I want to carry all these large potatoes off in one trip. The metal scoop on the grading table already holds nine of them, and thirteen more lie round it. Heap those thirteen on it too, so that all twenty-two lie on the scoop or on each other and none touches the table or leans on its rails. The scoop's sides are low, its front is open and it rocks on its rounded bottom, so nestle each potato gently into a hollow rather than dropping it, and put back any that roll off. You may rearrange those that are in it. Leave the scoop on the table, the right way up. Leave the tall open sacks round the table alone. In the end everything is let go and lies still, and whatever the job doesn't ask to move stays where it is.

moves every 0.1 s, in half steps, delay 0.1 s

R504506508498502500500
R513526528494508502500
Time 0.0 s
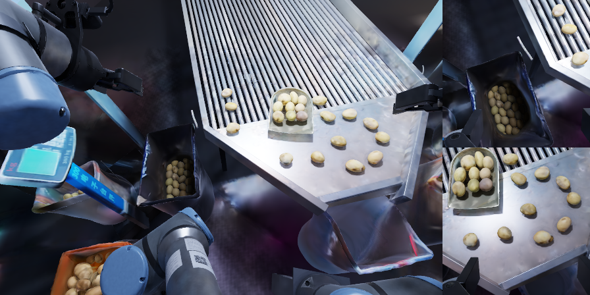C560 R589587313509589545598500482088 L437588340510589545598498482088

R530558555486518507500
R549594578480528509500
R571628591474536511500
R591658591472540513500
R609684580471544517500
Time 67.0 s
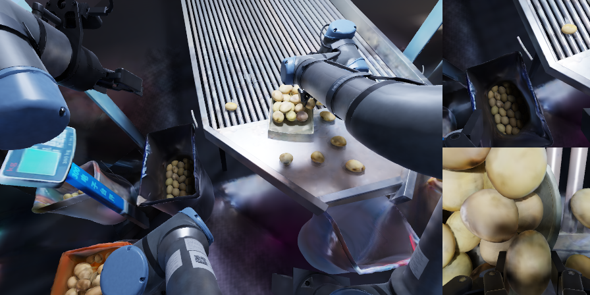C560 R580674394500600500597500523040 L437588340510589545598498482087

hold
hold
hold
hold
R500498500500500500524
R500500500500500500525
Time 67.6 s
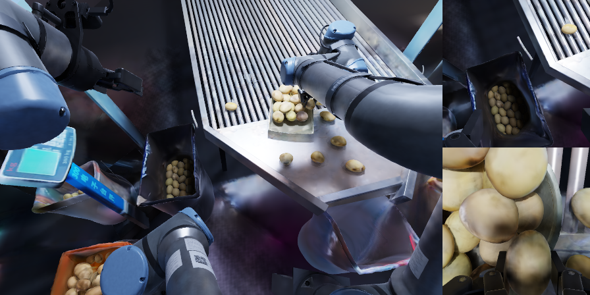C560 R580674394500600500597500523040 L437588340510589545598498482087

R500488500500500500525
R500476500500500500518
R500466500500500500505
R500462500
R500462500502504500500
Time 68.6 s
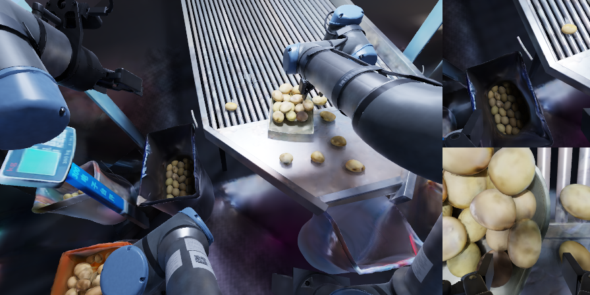C560 R580663394500600500599500517065 L437588340510589545598498482087

R500494500
hold
hold
hold
hold
hold
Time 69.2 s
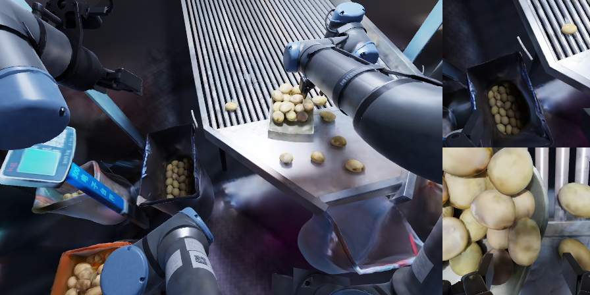C560 R580662394500600500599500516065 L437588340510589545598498482087

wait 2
R492500492
R473498471500508500500
R444498440500516500500
R423500409500526500500
R410502383500530500500
R409508361500534500500
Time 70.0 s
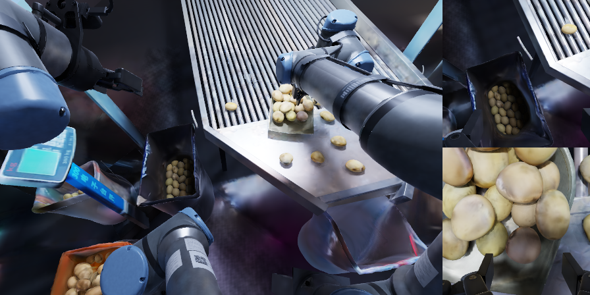C560 R570662382500600500600500505065 L437588340510589545598498482087

R412512349500536500500
R426520343500536500500
R440524350500534500500
R457526368500530500500
R470522395500524500500
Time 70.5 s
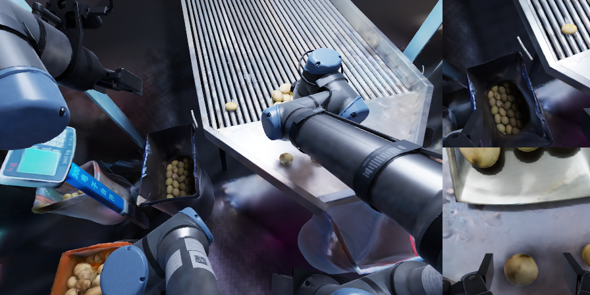C560 R553665349500600500597500477065 L437588340510589545598498482087

R483516433500514500500
R493508470
R498504492
hold
hold
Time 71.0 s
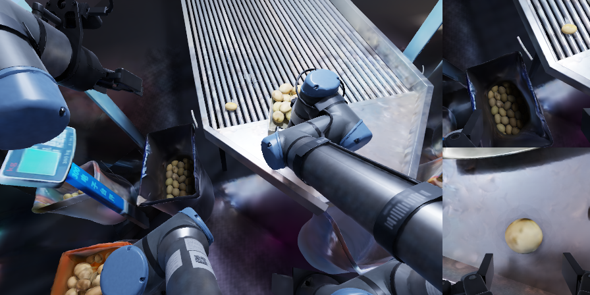C560 R550668337500600501595500469065 L437588340510589545598498482087

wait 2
R500526502
R498578506
R500624504
R502616498
R504564496
R502518498
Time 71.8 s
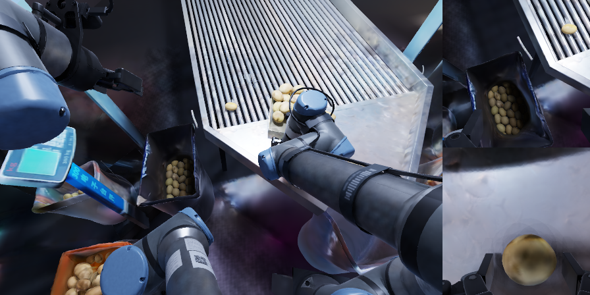C560 R550687338500600501595500469065 L437588340510589545598498482087

hold
hold
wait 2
R502500500500500500460
R500500500500500500460
R500500500500500500460
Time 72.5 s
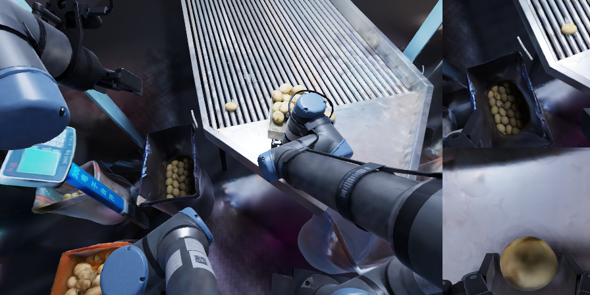C560 R550687337500600500595500469057 L437588340510589545598498482087

R500500500500500500460
R500488500500500500460
R500476500500500500460
R500466502
R500466502
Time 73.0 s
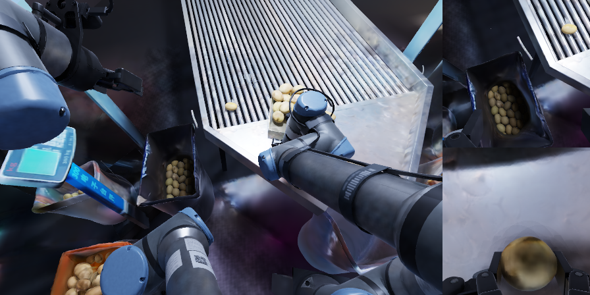C560 R550684337500600500595500469050 L437588340510589545598498482087

R500466500
R500466500
R500478500
R498490502
hold
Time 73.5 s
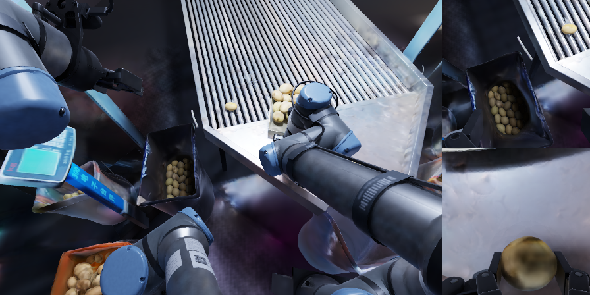C560 R550678337500600500595500469050 L437588340510589545598498482087

hold
R501494514500506500490
R506484548500518500490
R514472596500534500490
R527464637500546500490
R540458663500556500490
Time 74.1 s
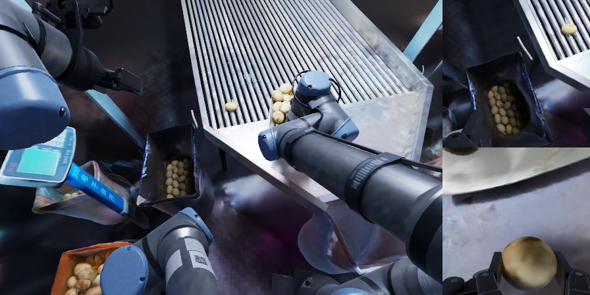C560 R551674349500600501590500456050 L437588340510589545598498482087

R556458670500562500490
R566462662500562500490
R571468641500556500490
R562476608500544500490
R543486568500530500490
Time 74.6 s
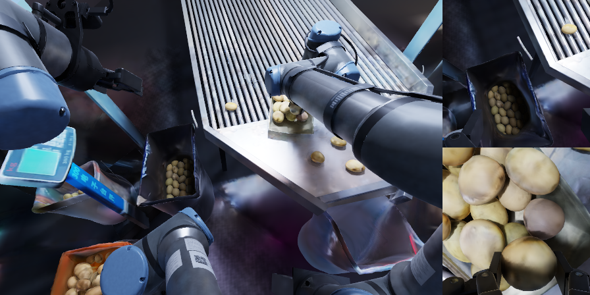C560 R566665387501600501559500419050 L437588340510589545598498482087

R519496527498514500490
R506502506
hold
hold
hold
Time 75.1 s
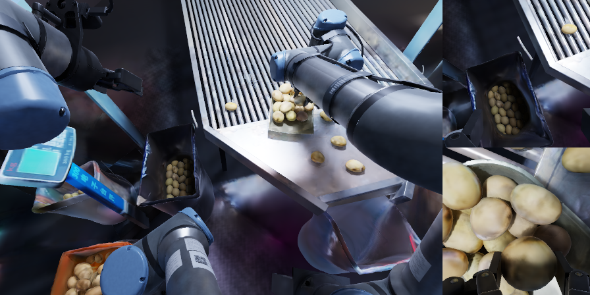C560 R568664390501600500554500416050 L437588340510589545598498482087

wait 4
R500506500
R500512500
R500516500
R500516498
R500512498
R500512498
R500512498
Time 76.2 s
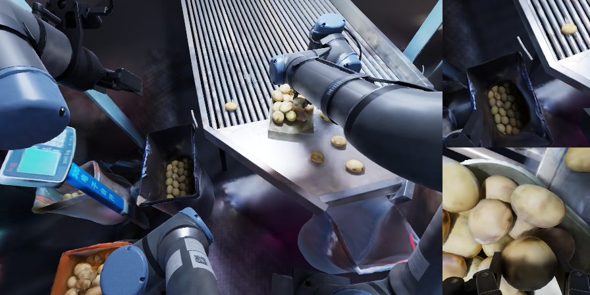C560 R568667390501600500554500416050 L437588340510589545598498482087

R500512498
R500510498
R500510498
R500510498
R500508498
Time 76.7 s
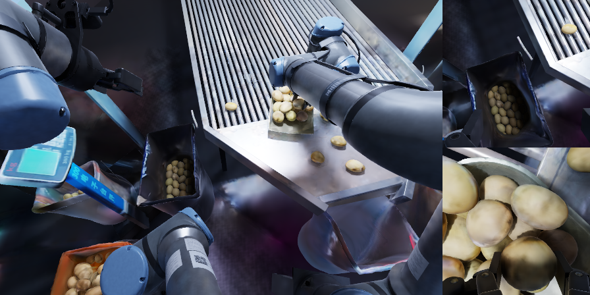C560 R568669390501600500554500416050 L437588340510589545598498482087

R500508498
R500508498
R500508498
R500506498
R500506498
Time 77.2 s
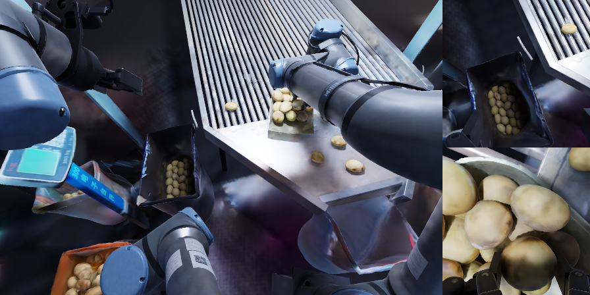C560 R568670390501600500554500416050 L437588340510589545598498482087

R500508498
R500508498
R500508498
R500506498
R500506498
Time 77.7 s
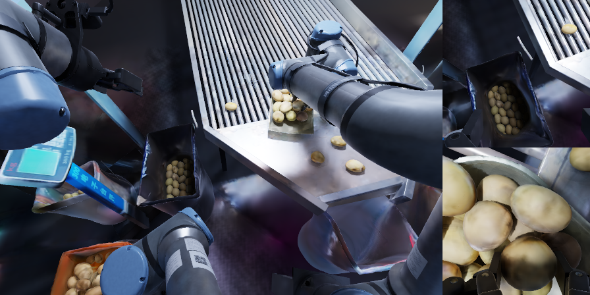C560 R568671390501600500554500416050 L437588340510589545598498482087

R500504498
R500504498
hold
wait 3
R500500500500498500514
R500500500500498500512
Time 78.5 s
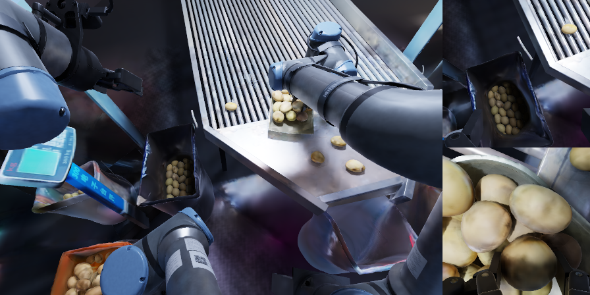C560 R568672390501600500554500416050 L437588340510589545598498482087

R500488500500500500512
R500476500500500500507
R500464500
R500460502
R500460502
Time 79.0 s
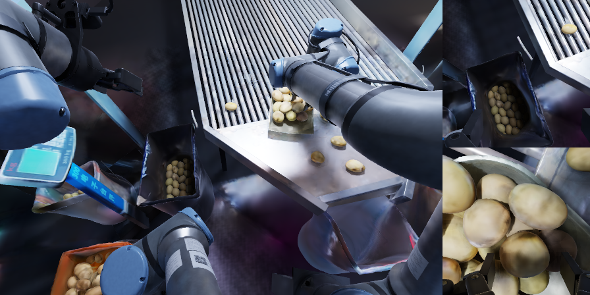C560 R568669390501600499554499416062 L437588340510589545598498482087

R500460502
R500460502
R500462502
R500474502
R500484502
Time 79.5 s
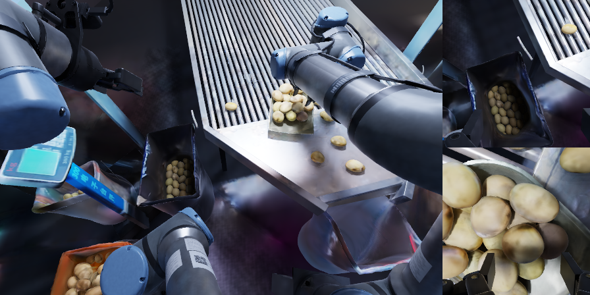C560 R568662390501600499554499416062 L437588340510589545598498482087

R500492502
R500492502
R500492502
R500494502
R500496502
hold
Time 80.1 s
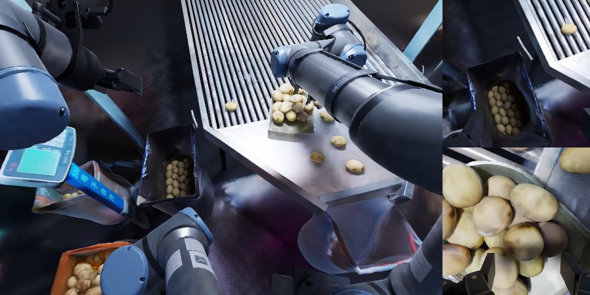C560 R568661390501600500555499416062 L437588340510589545598498482087

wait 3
R514500489500506500500
R550502458500520500500
R599508410500538500500
R635514363500554500500
R650520324500566500500
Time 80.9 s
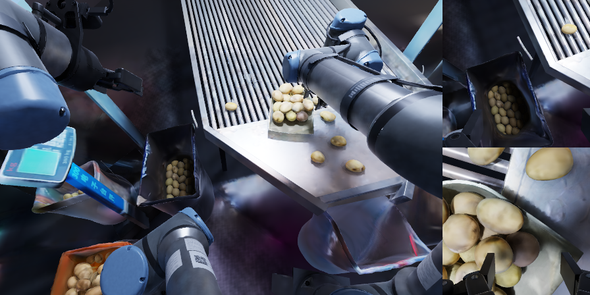C560 R583661377501600500537500407062 L437588340510589545598498482087

R647526300500572500500
R628532293500570500500
R603534304500564500500
R570532337500552500500
R542522392500534500500
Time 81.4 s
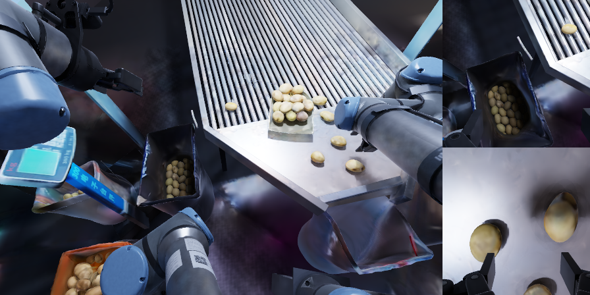C560 R609667337500600500490500401062 L437588340510589545598498482087

R516512451500514500500
R504504488
hold
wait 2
R500526502
R500578504
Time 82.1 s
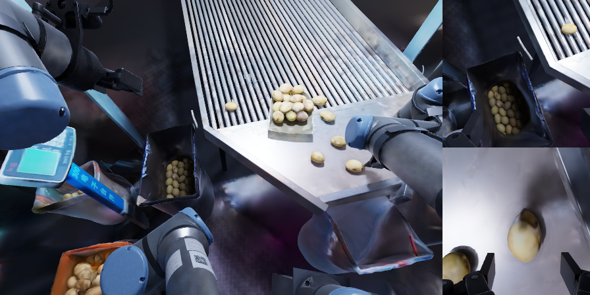C560 R613669327500600500480500402062 L437588340510589545598498482087

R500622500
R500614494
R500562494
R500518498
hold
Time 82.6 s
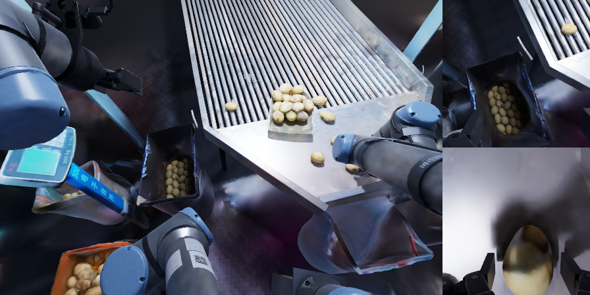C560 R613687327500600500480500402062 L437588340510589545598498482087

hold
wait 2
R500500500500500500460
R500500500500500500460
R500500500500500500460
R500500500500500500460
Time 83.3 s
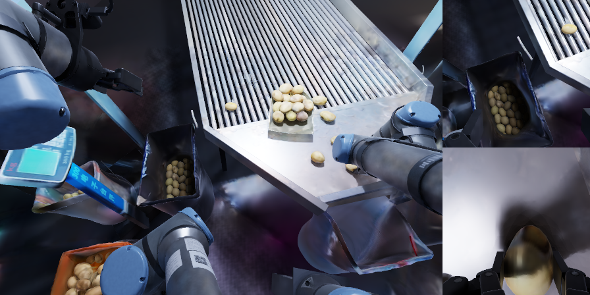C560 R613687327500600500480500402045 L437588340510589545598498482087

R500488500500500500460
R500476500500500500460
R500466500
R500466502
R500464502
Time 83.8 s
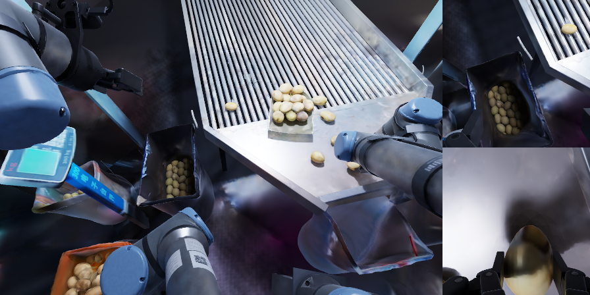C560 R613684327500600500480500402045 L437588340510589545598498482087

R500464502
R500476502
R500490502
hold
hold
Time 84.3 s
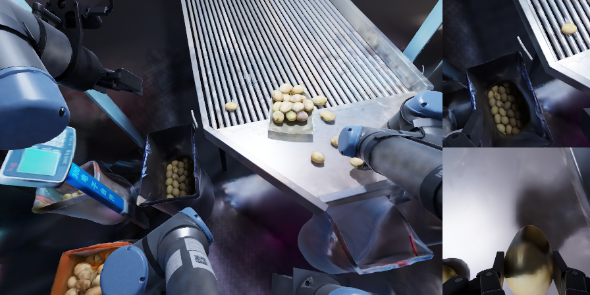C560 R613679327500600500480500402045 L437588340510589545598498482087

R497494514
R486486547
R470476595
R447466640
R424458673
R401452690
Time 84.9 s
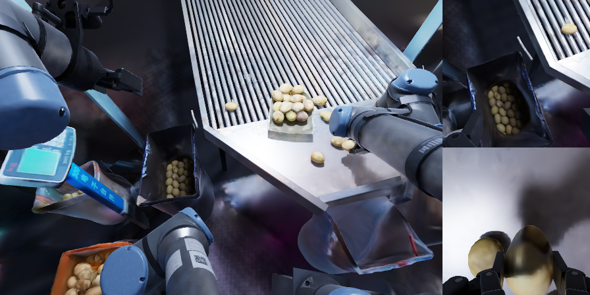C560 R606674346500600500480500402045 L437588340510589545598498482087

R379450695
R363450685
R352454668
R353460644
R366466615
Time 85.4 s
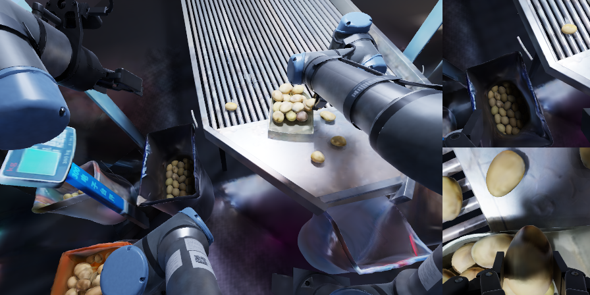C560 R577662387500600500480500402045 L437588340510589545598498482087

R393476584
R430486549
R469496521
R492500504
hold
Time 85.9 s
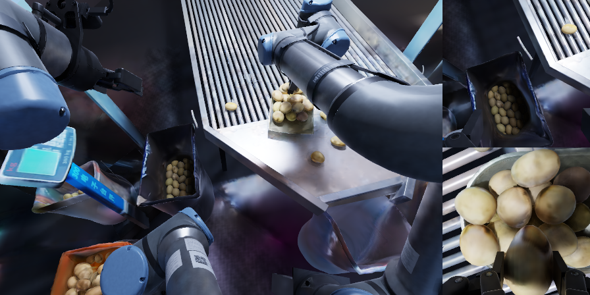C560 R559658402500600500480500402045 L437588340510589545598498482087

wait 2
R500510498
R500518498
R500524498
R500522500
R500518500
R500516498
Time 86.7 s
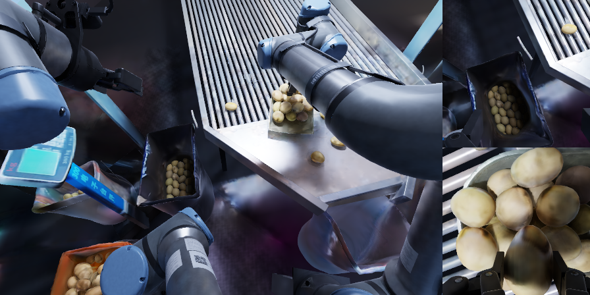C560 R559661402500600500480500402045 L437588340510589545598498482087

R500516498
R500516498
R500514500
R500512498
R500512498
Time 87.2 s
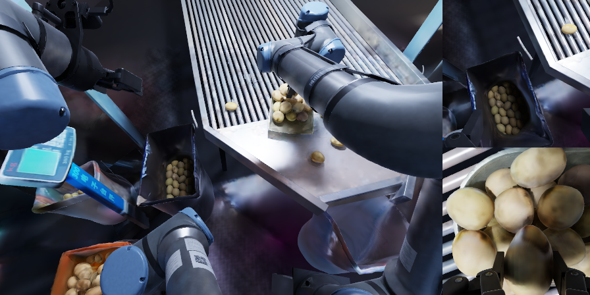C560 R559664402500600500480500402045 L437588340510589545598498482087

R500512498
R500510500
R500510500
R500508498
R500508498
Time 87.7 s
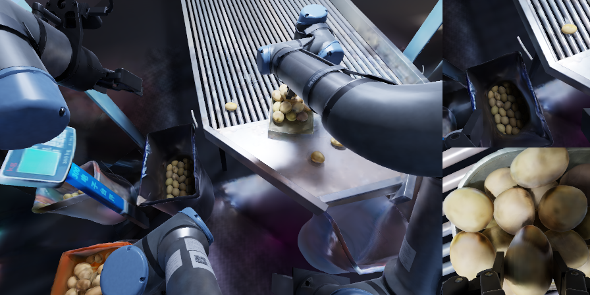C560 R559666402500600500480500402045 L437588340510589545598498482087

R500508498
R500508500
R500508498
R500508498
R500508498
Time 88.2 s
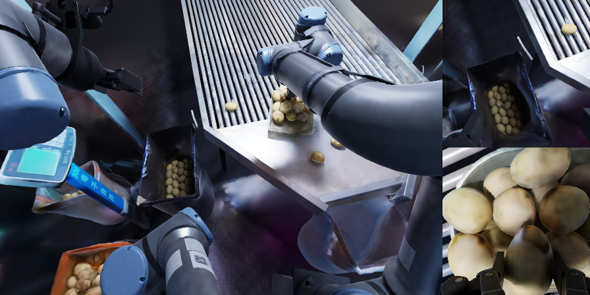C560 R559667402500600500480500402045 L437588340510589545598498482087

R500508500
R500508498
R500508498
R500506498
hold
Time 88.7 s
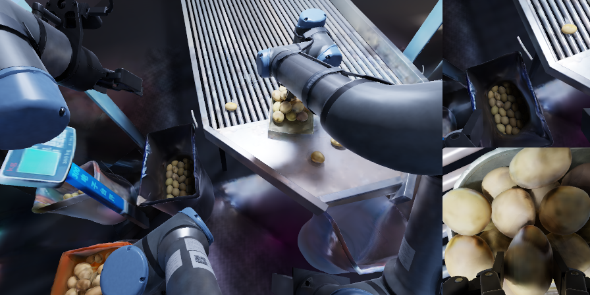C560 R559668402500600500480500402045 L437588340510589545598498482087

hold
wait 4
R500500500500502500517
R500500500500502500517
R500488500500502500517
R500476500500500500512
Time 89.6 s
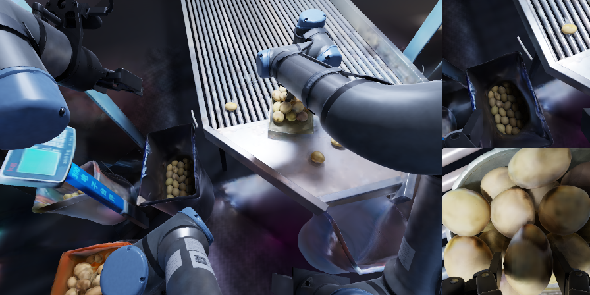C560 R559669402500600500479500402056 L437588340510589545598498482087

R500466500
R500460502
R500460502
R500458502
R500460502
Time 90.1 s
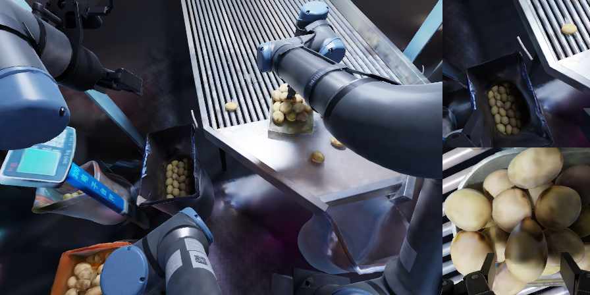C560 R559663402501600499479500402062 L437588340510589545598498482087

R500460502
R498472502
R498482502
R500492502
R500492502
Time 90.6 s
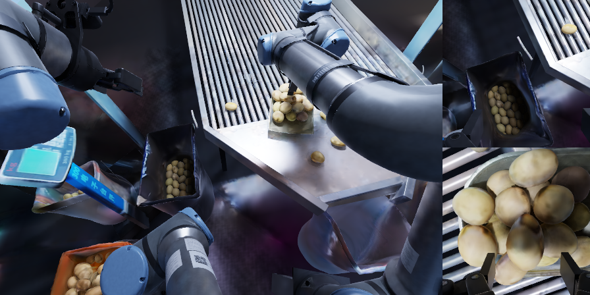C560 R559658402501600500479500402062 L437588340510589545598498482087

R500492502
R500494500
hold
hold
hold
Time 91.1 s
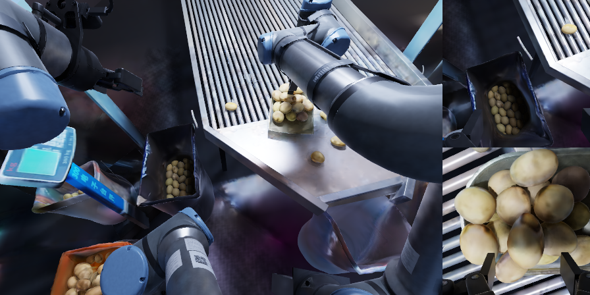C560 R559657402500600500479500402062 L437588340510589545598498482087

hold
R466506509
R381524528
R272546545
R201564537
R295544518
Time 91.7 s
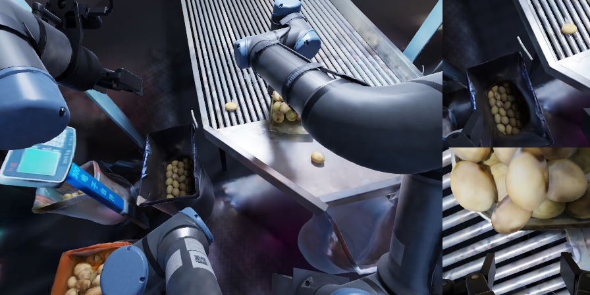C560 R533661407500600500479500402062 L437588340510589545598498482087

R322542499
R374532495
R394528496
R474510499
R500506498
